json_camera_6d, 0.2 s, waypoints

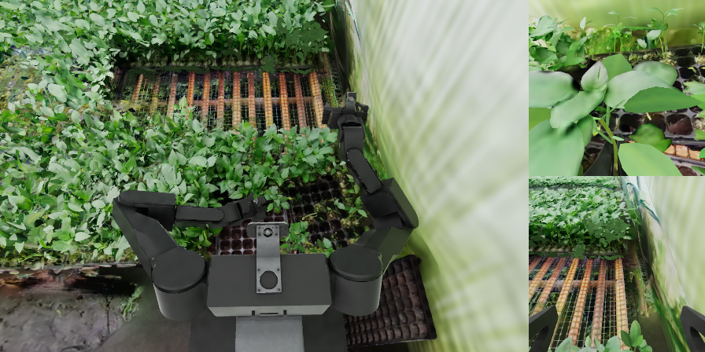R 267 -244 1105, -1 -72 70, 100 -2 0, 99. L 36 104 1167, 88 -16 44, 32 90 -31, 2. Camera 1218, -1 -53 -85
{"right": {"position": [0.267, -0.244, 1.105], "rotation": [-0.014, -0.699, -0.715, 1.000, -0.016, -0.004], "gripper": 0.099}, "left": {"position": [0.036, 0.104, 1.167], "rotation": [0.344, -0.413, -0.844, 0.319, 0.896, -0.309], "gripper": 0.002}}

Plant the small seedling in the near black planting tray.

{"right": {"position": [0.267, -0.244, 1.105], "rotation": [-0.013, -0.700, -0.714, 1.000, -0.015, -0.004], "gripper": 0.099}, "left": {"position": [0.032, 0.110, 1.167], "rotation": [0.345, -0.408, -0.845, 0.315, 0.899, -0.306], "gripper": 0.000}}
